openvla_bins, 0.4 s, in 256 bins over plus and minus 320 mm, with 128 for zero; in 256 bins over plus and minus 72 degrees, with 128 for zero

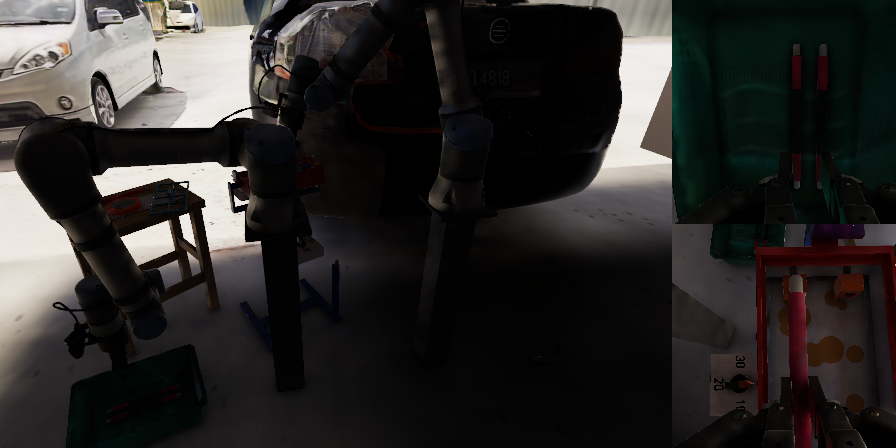R -177 -196 1232, -30 91 28, -54 -40 74, 12. L -603 422 1107, 0 87 49, -45 -44 78, 22. Camera 1096, 0 -87 -49

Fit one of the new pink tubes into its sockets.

129 128 129 128 129 127 1 128 128 128 128 128 128 64
